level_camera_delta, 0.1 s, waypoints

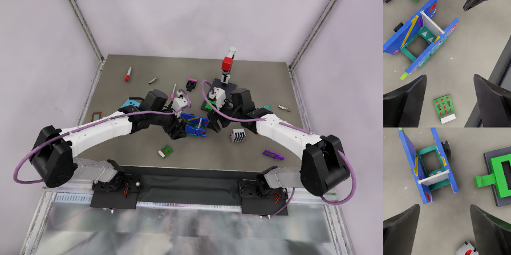R 107 747 457, -64 63 44, 60 5 80, 71. L -32 733 405, 73 64 25, 45 -18 -87, 69. Camera 869, 1 87 49, 100 -2 0

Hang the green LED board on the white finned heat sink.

R538505494492531496501 L467523480493483525501
